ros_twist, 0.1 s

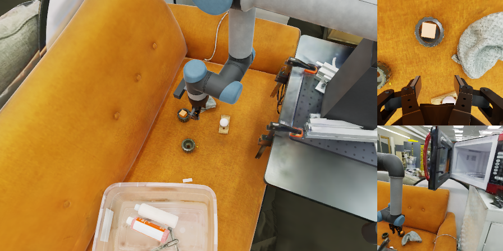R 463 37 94, -9 -6 -99, -14 -99 7, 52. Camera 317 577 1102, 15 -41 -90, -94 -34 0

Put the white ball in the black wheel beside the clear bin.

twist: {linear: {x: 0.007, y: 0.001, z: -0.003}, angular: {x: 0.01, y: 0.01, z: -0.02}}
gripper: {position: 0.052}
